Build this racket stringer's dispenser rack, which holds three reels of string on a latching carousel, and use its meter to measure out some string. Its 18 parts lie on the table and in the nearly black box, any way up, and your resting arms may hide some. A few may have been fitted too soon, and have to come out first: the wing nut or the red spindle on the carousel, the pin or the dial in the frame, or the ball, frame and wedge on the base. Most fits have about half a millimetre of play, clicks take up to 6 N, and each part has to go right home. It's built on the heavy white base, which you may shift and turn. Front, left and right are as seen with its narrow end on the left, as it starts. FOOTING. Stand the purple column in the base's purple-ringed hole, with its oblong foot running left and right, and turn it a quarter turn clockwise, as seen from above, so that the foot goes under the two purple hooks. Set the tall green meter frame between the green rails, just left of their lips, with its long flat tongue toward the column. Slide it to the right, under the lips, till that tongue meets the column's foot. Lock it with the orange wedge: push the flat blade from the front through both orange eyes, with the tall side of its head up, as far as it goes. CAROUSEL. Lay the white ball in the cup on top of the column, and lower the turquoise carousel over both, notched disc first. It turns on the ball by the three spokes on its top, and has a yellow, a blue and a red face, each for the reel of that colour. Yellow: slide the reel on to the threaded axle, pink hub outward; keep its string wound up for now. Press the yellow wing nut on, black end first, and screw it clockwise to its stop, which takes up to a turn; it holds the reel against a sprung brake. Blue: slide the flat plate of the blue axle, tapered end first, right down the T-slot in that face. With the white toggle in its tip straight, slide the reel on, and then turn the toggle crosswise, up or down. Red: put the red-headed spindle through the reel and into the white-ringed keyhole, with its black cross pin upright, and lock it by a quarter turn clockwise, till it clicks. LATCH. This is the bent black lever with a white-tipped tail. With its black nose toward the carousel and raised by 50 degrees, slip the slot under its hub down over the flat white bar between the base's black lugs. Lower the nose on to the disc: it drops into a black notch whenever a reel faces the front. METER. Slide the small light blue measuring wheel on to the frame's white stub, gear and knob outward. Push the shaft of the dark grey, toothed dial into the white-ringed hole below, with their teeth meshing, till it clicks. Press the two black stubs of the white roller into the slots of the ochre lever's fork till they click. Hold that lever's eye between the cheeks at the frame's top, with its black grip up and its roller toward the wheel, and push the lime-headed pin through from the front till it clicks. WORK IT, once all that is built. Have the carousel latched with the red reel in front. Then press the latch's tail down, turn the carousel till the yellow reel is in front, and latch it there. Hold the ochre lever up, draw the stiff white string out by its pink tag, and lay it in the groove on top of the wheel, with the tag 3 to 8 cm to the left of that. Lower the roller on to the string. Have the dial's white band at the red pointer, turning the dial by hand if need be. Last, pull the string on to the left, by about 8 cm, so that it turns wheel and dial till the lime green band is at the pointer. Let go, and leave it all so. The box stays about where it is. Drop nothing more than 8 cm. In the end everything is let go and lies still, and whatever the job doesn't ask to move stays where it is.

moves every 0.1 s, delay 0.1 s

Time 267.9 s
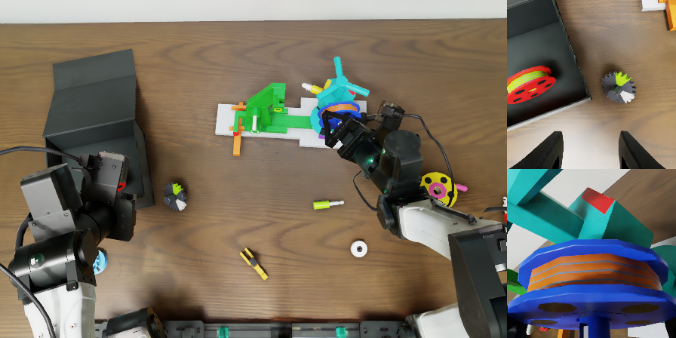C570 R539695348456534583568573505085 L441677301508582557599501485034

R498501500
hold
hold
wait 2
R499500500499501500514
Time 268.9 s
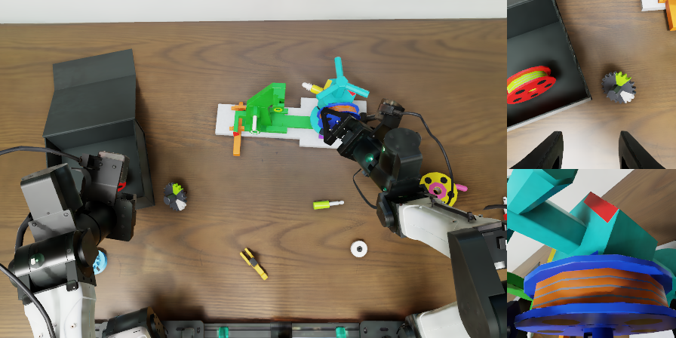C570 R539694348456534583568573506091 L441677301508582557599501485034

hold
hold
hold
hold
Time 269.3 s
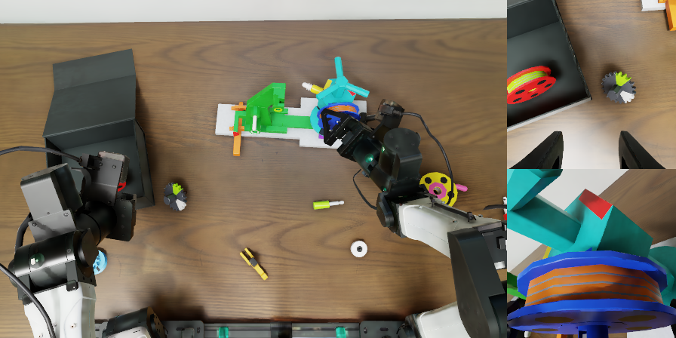C570 R539695348457535583568573505091 L441677301508582557599501485034

hold
R504501485498499500500
R508503471496498500500
R508502470497498500500
R511500470495502503500
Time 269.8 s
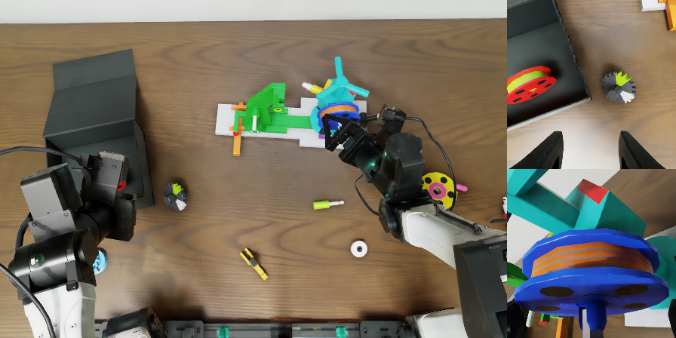C570 R540695344457537582568573503091 L441677301508582557599501485034

R517499471492507504500
R507489479491509508500
R495478491492510512500
R493484497490513513500
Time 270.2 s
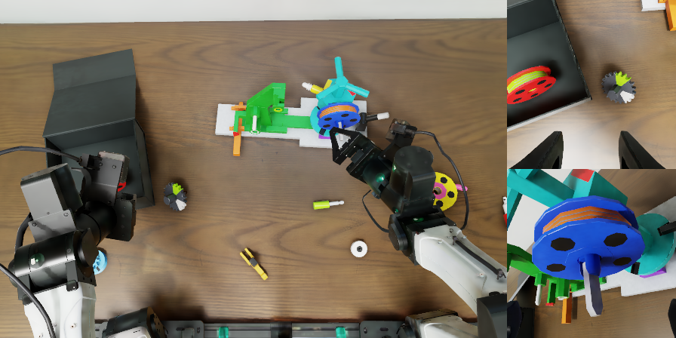C570 R542693335459543580565575493091 L441677301508582557599501485034

R495484500489516514500
R499486500489519514460
R501487499489520514460
R502487501489521513460
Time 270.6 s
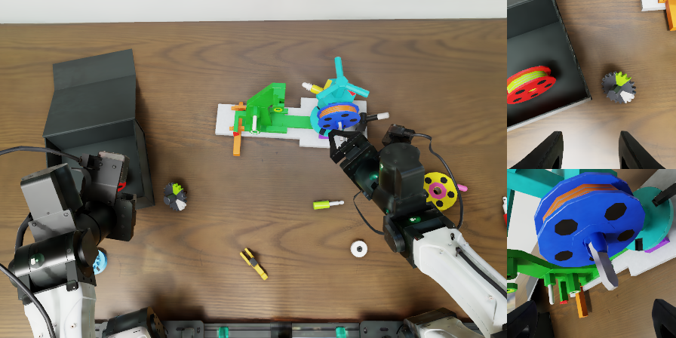C570 R539691333464551578555579473061 L441677301508582557599501485034

R504487502490523513460
R505486504491524512460
R507486504491525512479
R508485506492526511500
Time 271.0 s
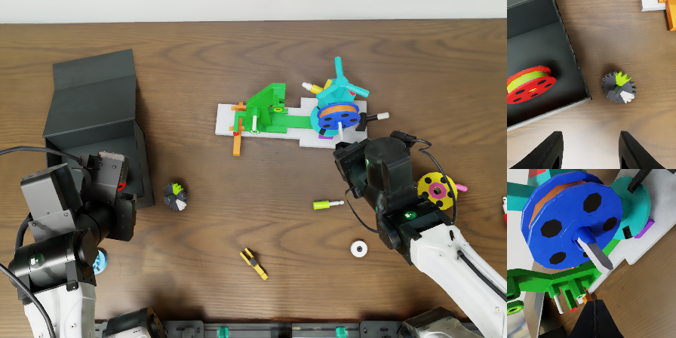C570 R538690331473559576541578453001 L441677301508582557599501485034

R508484506493527511500
R506487508494527510500
R506490509494527510500
R506500513496521507500
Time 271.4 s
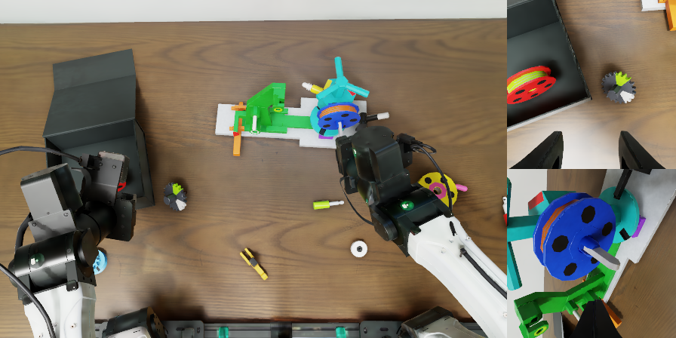C570 R539685331486566574518575436000 L441677301508582557599501485034

R506506515499514504500
R505510514500508501500
R504509512500505500500
R504508511500504500500
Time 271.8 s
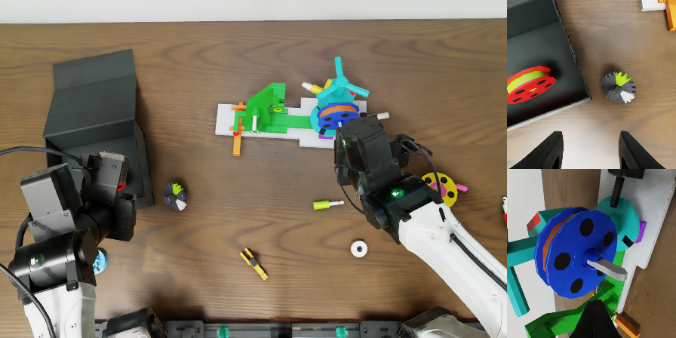C570 R540686334493567573506574433000 L441677301508582557599501485034

R503507511500503500500
R503507512
R504507512
R505505510
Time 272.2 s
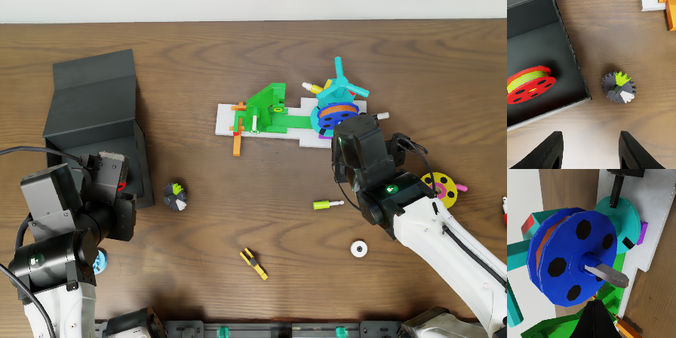C570 R539688336493568573505574433000 L441677301508582557599501485034

R505504507
R504502506
R504502506
R504502506
R504502506
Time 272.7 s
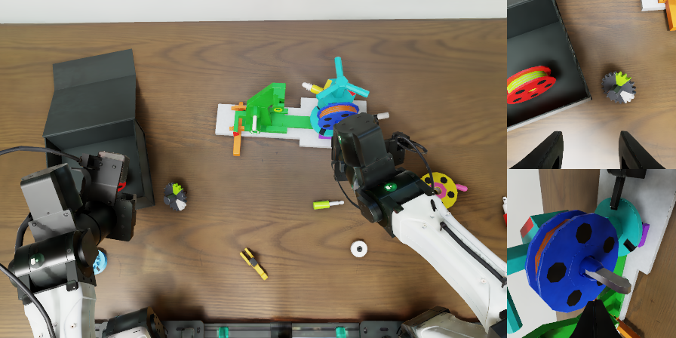C570 R539688337493568573505574433000 L441677301508582557599501485034

R503502504
R502501503
hold
hold
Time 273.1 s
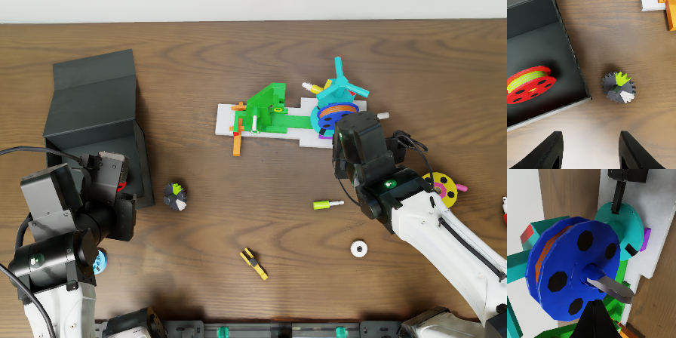C570 R540689338494568573504574433000 L441677301508582557599501485034

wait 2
R500508499
R499514498
R500521494
R503524490496499498500
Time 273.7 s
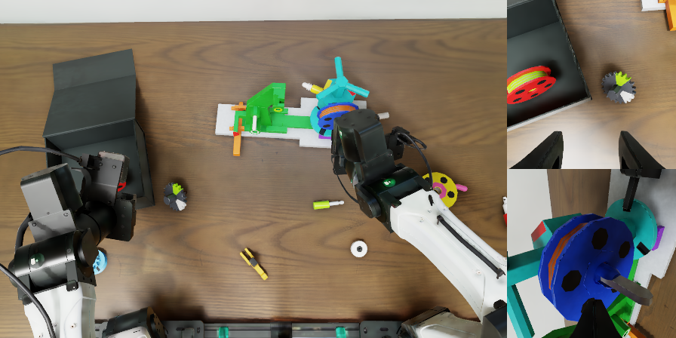C570 R539688340493565576503576435000 L441677301508582557599501485034

R503525488495499498500
R502523489496499498500
R503524489496500499500
R503525490496500498500
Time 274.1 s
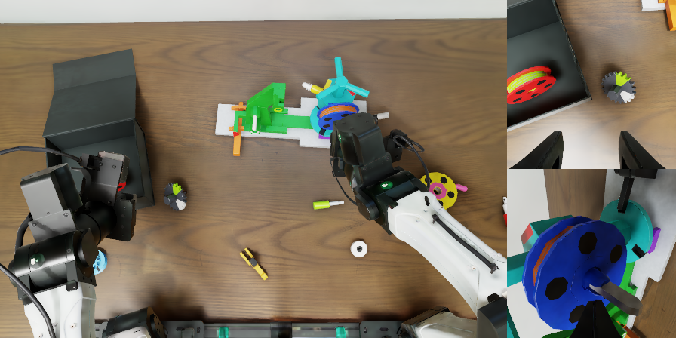C570 R539691340493564576503576436000 L441677301508582557599501485034

R503522490496500498500
R504522492496500499500
R504524492496500498500
R505525491495500498500
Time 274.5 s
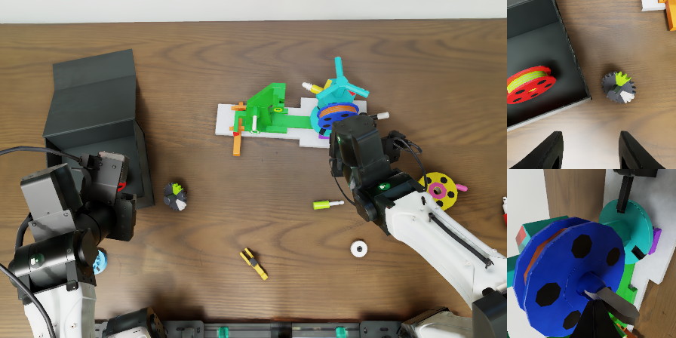C570 R539692341493563577502578437000 L441677301508582557599501485034

R506525489494500497500
R506525487493500497500
R506525487493500497500
R506525487493500497500
R506525487493500497500
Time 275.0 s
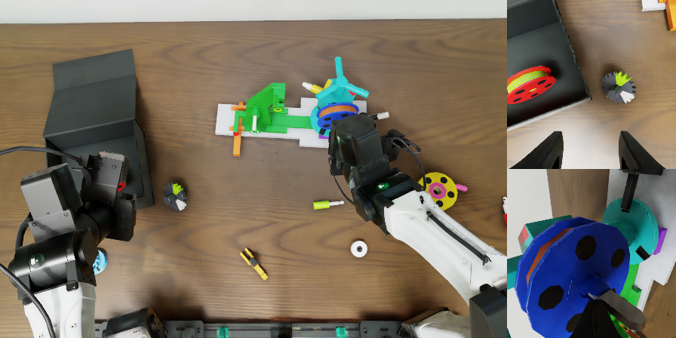C570 R539692342493562578502578438000 L441677301508582557599501485034

R506524487493500497500
R506524487493500497500
R506524487493500497500
R504509485497500499500
R502494482501499501500
R503501482499499500500
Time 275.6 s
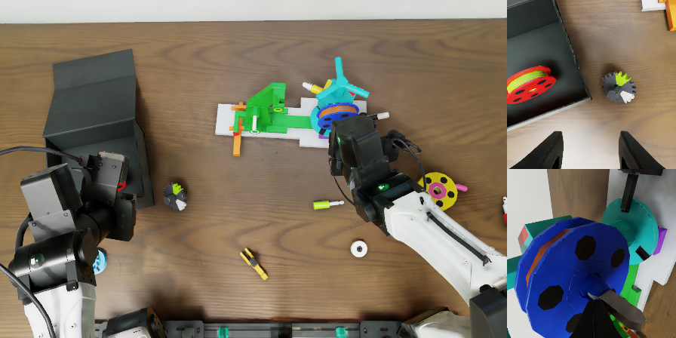C570 R539692341493562578502579438000 L441677301508582557599501485034

R501507486498499499500
R500510490497500499500
R501511490497500499500
R501512490497500499500
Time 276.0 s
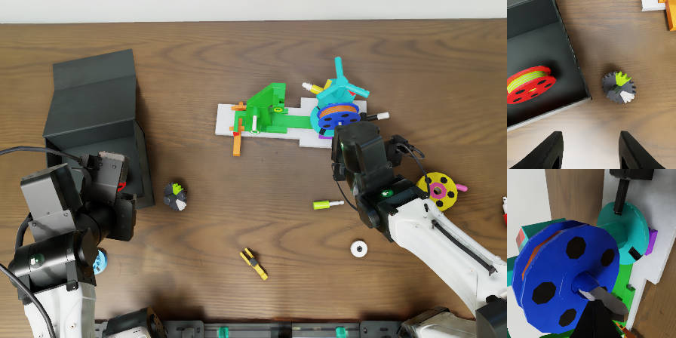C570 R540692339493562578502578438000 L441677301508582557599501485034

R501514490497500499500
R500514490
R500515492
R500517493498500500500
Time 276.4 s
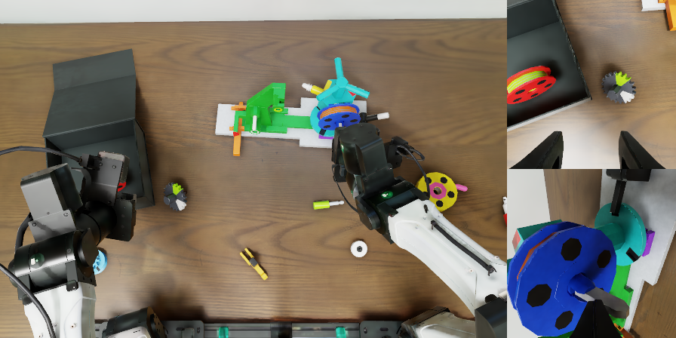C570 R540693339493562578502578438000 L441677301508582557599501485034

R500519494
R501520495498500499500
R501518495
R501514494
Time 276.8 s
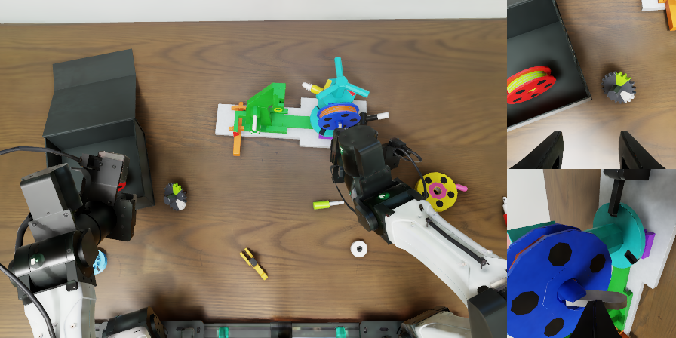C570 R540696340493561579501579439000 L441677301508582556599501485034

R501511493
R500509493
R500508493
R500508494
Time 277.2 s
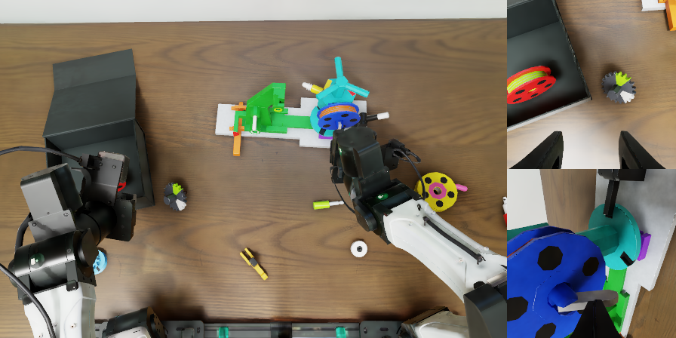C570 R540697340493561579501579439000 L441677301508582556599501485034

R500506495
R500502497
hold
hold
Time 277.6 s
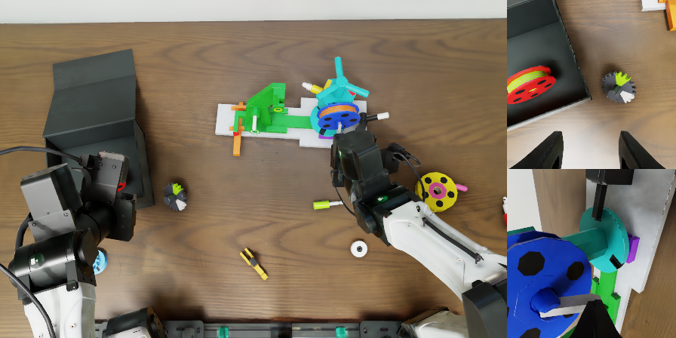C570 R541699338493563578502578437000 L441677301508582556599501485034

hold
R501500503501499502500
R502501507501498503500
R498494514503497503500
R495487521504498504500
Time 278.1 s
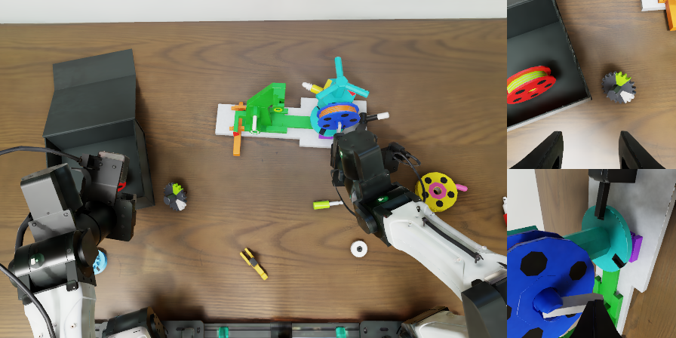C570 R541699339492562578501579438000 L441677301508582556599501485034

R493484523505498504500
R492480525506498504500
R493485517505498503500
R495489511504498502500
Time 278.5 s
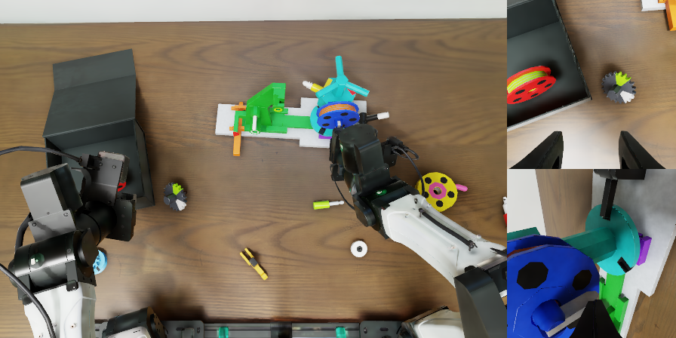C570 R540700342490562578501579438000 L441677301508582556599501485034

R496492508503499501500
R497494506
R497496504502499500500
R498499503
R498501501501500499500
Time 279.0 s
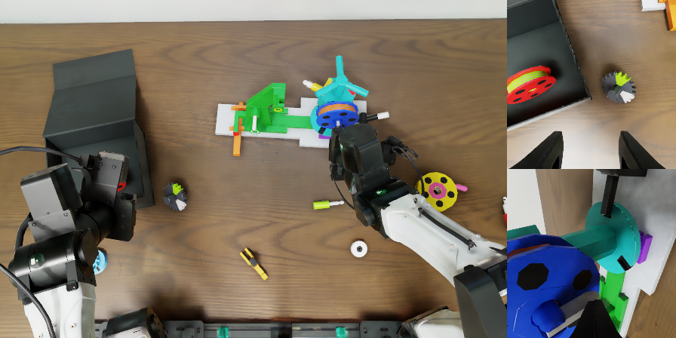C570 R539700342490561578502579438000 L441677301508582556599501485034

R499502500
hold
hold
hold
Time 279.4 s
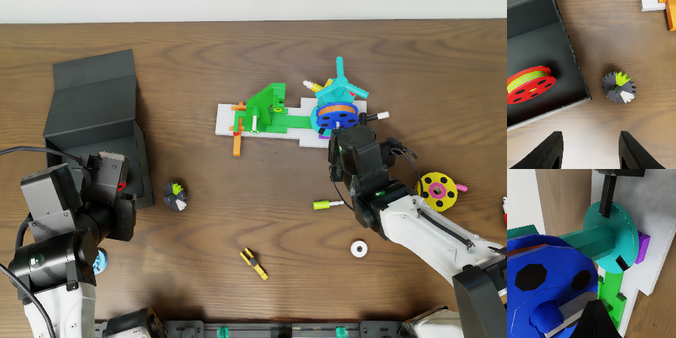C570 R539700341490561578502579439000 L441677301508582556599501485034

hold
hold
hold
hold
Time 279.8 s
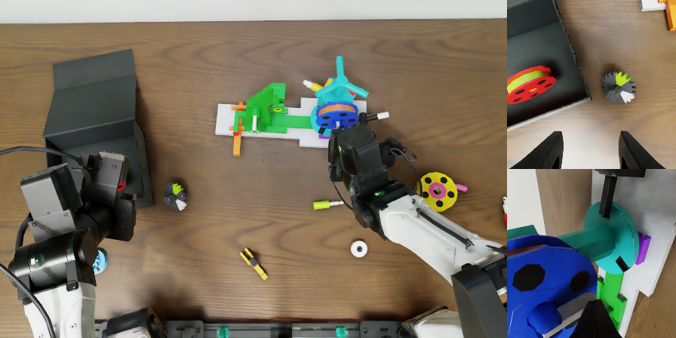C570 R539701342490561579502579439000 L441677301508582556599501485034

hold
R500492491 L506488504500503502500
R501485482 L513477507500506504500
R508473482500498502500 L519472519502509506500
R513460490501497504500 L522477527503511506500
R514460496500495505500 L521485527502510505500
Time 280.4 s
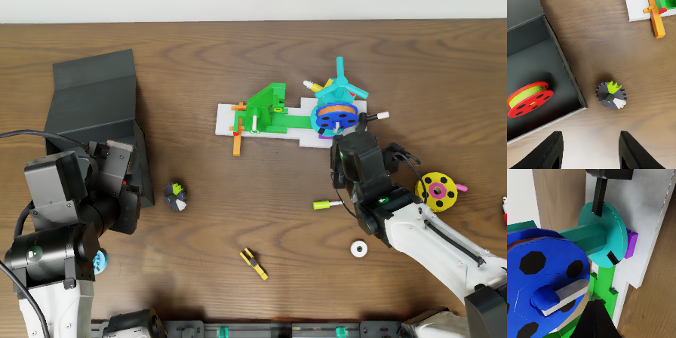C570 R541698337491563577504577437000 L445670305511581557597504476034

R515471504497492505500 L523488529503510505500
R514478511495489505500 L527488530504510505500
R515486512492487504500 L530489532503511505500
R506488510495488504500 L519493522502507504500
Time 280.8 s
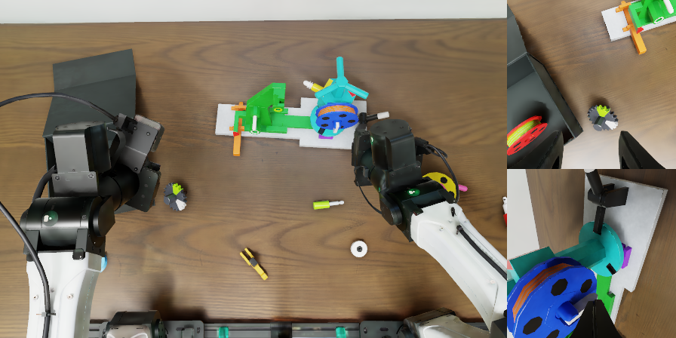C570 R549694336488570571505571430000 L454666314516581557592509463034

R504490512496487506500 L520494521502507504500
R507491514494487507500 L526492523503508505500
R513491519493486508500 L534490529504511505500
R505488515497488507500 L523495521503507504500
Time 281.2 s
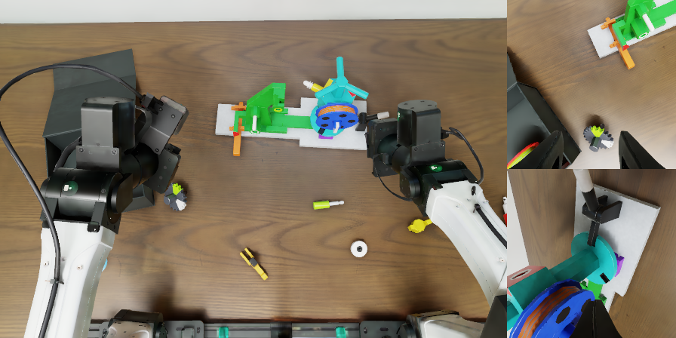C570 R555695339481576561509564423000 L462664321519580556588512454034

R503488518500488509500 L523496519503507504500
R505490521499488511500 L529494521504509504500
R512493527497488513500 L537493526505512505500
R511495530499488515500 L539496525504512505500
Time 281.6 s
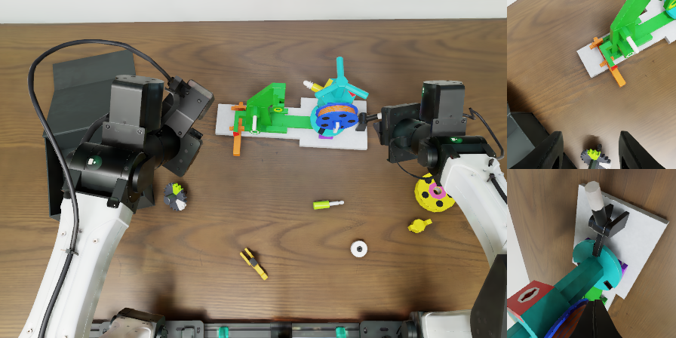C570 R560696345471579555511559420000 L471662327523579556583515446034

R510494532502488516500 L540496523504512505500
R509494532502488517500 L541496522505512505500
R505500523503490514500 L542497520505512505500
R501505515504492511500 L543500518504512505500
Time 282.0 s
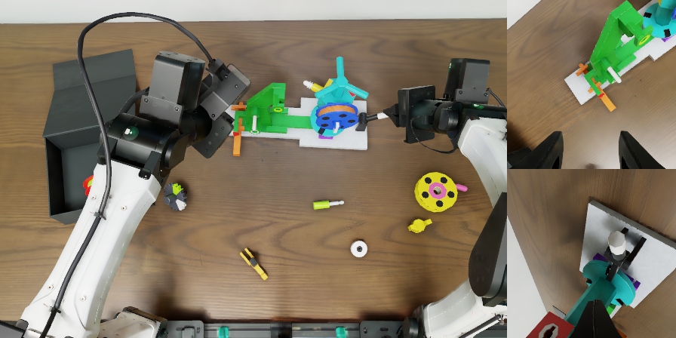C570 R566700355458576549510557418000 L484661334528579555574519436034

R498507507504494508500 L541501516504511504500
R499501505503496506500 L542502514504511504500
R499497502502497505500 L544502512504512504500
R499495501502498504500 L542502511504512504500
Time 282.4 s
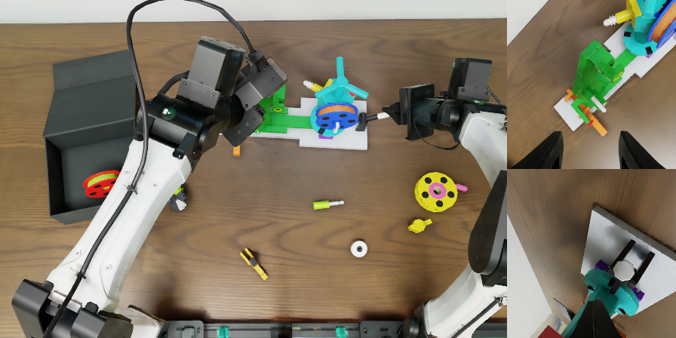C570 R566703357452573548510559420000 L495661338532578553567521428034

R499494501502499504500 L543505510504511504500
R500494501501499504500 L544507510505511503500
R500495499500499504500 L543508509504511503500
R500496499500499503500 L540514510503509503500
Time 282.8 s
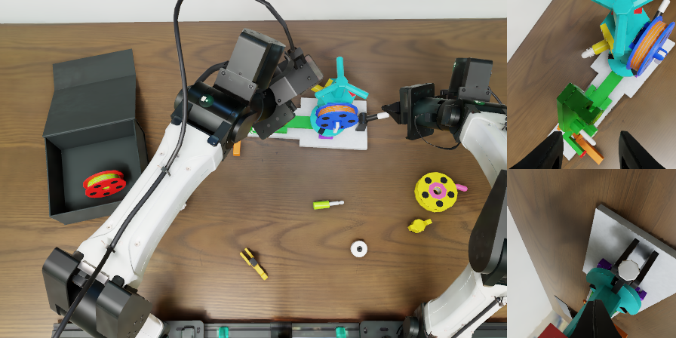C570 R566703358450572548510560421000 L510662342538577551556525421034

R499496501 L537516512503507503500
R499497501 L534517511503506503500
R500497502 L529515510503505503500
R501498502 L520510507503503502500
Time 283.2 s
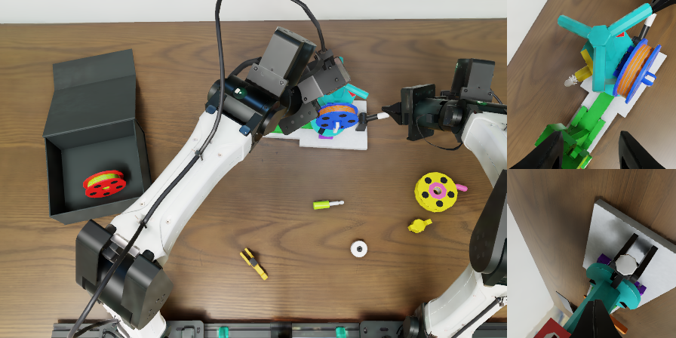C570 R566703357448571548510560421000 L521667345541577549549527417034

R501498502 L515509507503502502500
R501498502 L513510508502501501500
R501499501 L513512508
L512513507
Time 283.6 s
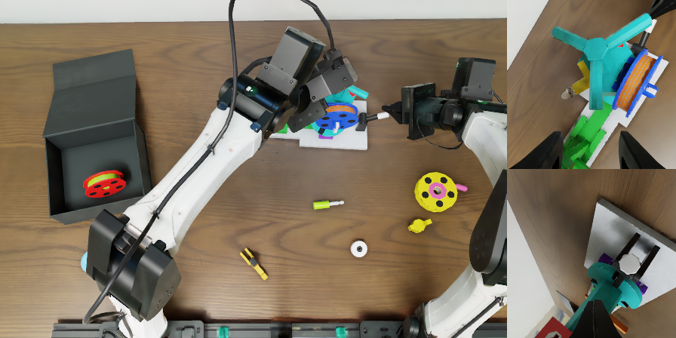C570 R566702358448571548510561421000 L524669347541576550548528417034

L512512506
L512510506
L512510506
L512510505
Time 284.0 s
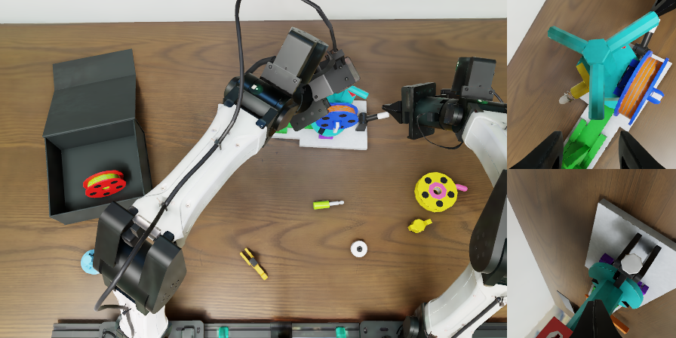C570 R566702358448571548510561421000 L525672349541577549548528417034

L511508503
L509506502
L508504502
L508504502
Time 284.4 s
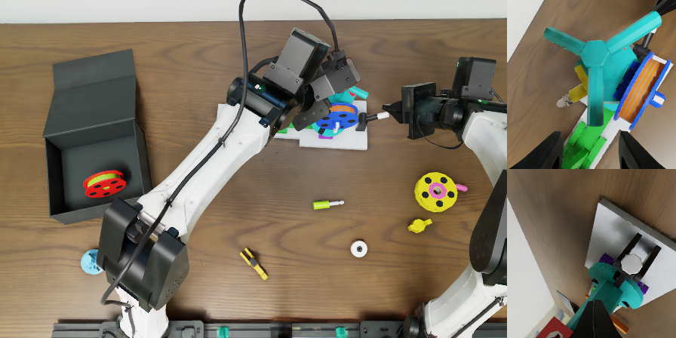C570 R566702358448571548510561421000 L526673350541577549548528417034

L508504502
L508504502
L506504501
L504502500
L501500501
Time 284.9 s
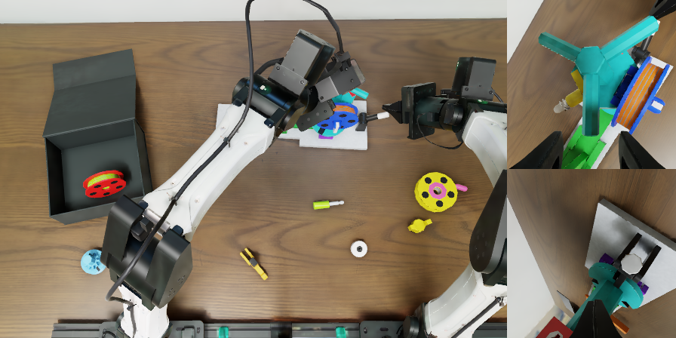C570 R566702358448571548510561421000 L528674350541577549547529417034

hold
hold
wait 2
R502503499 L503504502
R503506499500501501500 L505508504500501501500
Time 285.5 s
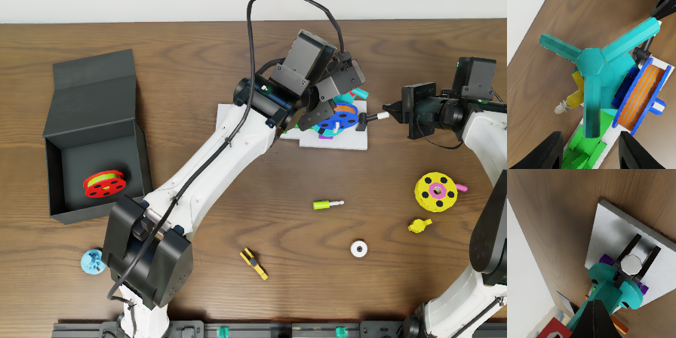C570 R566702358448571548510561421000 L528674350541576550547529417034

R505510498 L506512506
R504516497 L505514506
R502517494497500502500 L503510505
R499516494497499502500 L502507504
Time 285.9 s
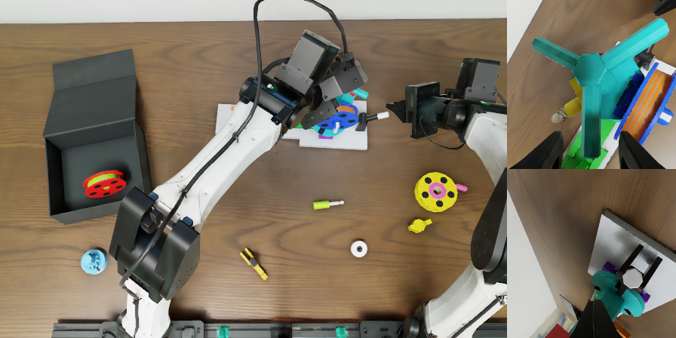C570 R568703359449570550509562422000 L530678352541577550547529417034

R498513494 L502505504
R498512495 L502506505
R498511494 L501506504
R498512494 L500505502
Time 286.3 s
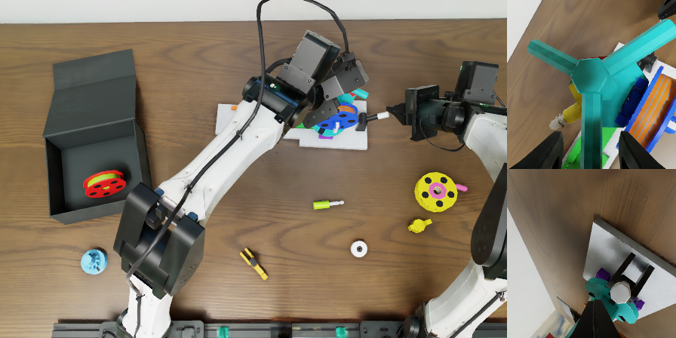C570 R569706359450571550509561422000 L531680354541577550546530417034

R498513494 L499502501
R497513494
R497511494 L499500501500501500481
R496508494 L499500501500501500481
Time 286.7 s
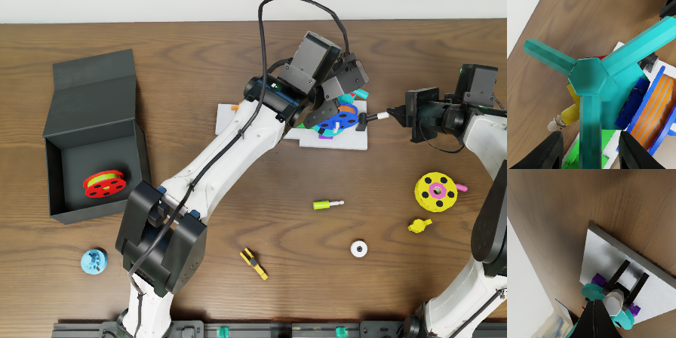C570 R570708359450571550509561422000 L531680354541577550546530416030

R496506495 L499500501500500500491
R496506495 L498501501
R495506494 L498501501
R495506495 L498501501
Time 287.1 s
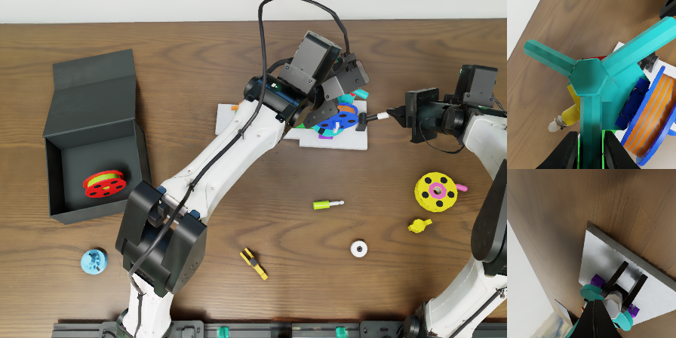C570 R570708359450571550509561422000 L531680354541577550546530416016

R496505495
R497503497
R498502498
hold
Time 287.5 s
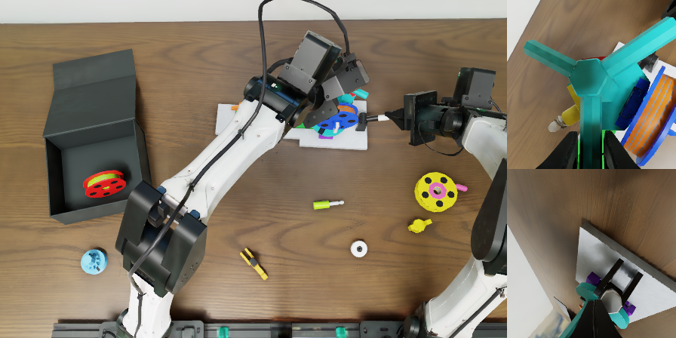C570 R569709358448570549509561421000 L531680354541577550546530416016

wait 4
L499503493497497499500
L498506487495495498500
L498506487492489495500
L499503486491485492500
